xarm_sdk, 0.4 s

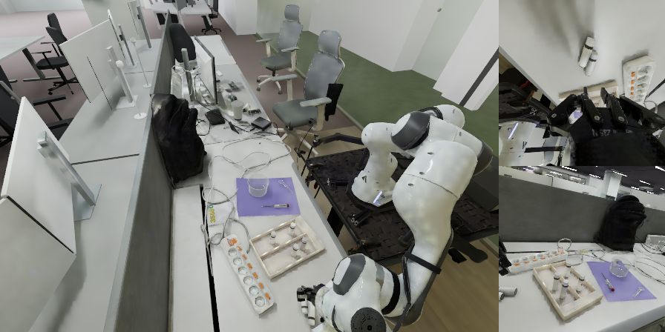R 486 347 112, -4 -47 -88, 98 -20 6, 38. Camera 746 550 931, -18 -71 -68, -97 25 -1
arm.set_servo_cartesian([486.2, 346.7, 111.8, 176.1, 28.1, 76.9])
arm.set_gripper_position(368)

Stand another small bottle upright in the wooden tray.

arm.set_servo_cartesian([493.6, 403.4, 108.4, 178.9, 20.4, 66.9])
arm.set_gripper_position(366)
